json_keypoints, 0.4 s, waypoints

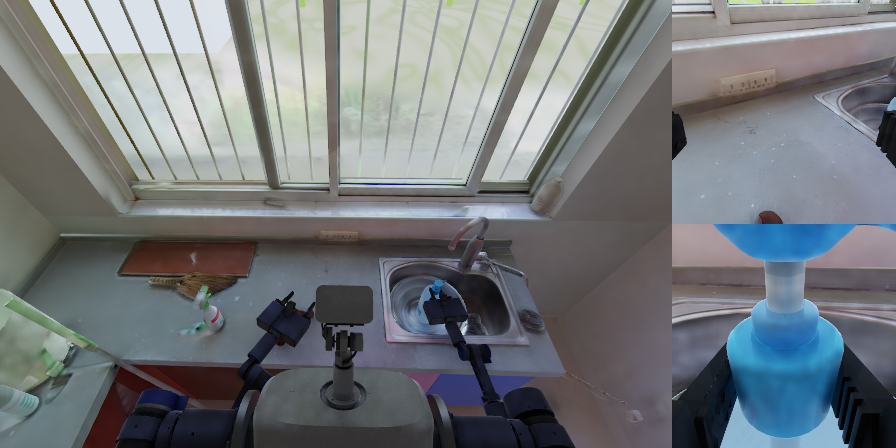R 588 -392 58, 98 13 -15, 13 -99 -1, 32. L 426 146 250, 87 -46 -18, -47 -88 0, 81. Camera -97 4 1215, 68 2 -74, 2 -100 -1
{"right": {"points": [470.7, -407.7, 76.1, 585.0, -366.6, 57.8, 591.6, -418.3, 57.3]}, "left": {"points": [321.8, 201.2, 271.3, 402.3, 101.0, 249.8, 449.8, 190.4, 249.6]}}

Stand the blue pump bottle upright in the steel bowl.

{"right": {"points": [470.9, -407.9, 76.9, 583.1, -352.7, 58.3, 593.7, -431.5, 58.0]}, "left": {"points": [323.4, 200.1, 273.6, 403.8, 99.6, 252.8, 451.6, 189.5, 252.7]}}
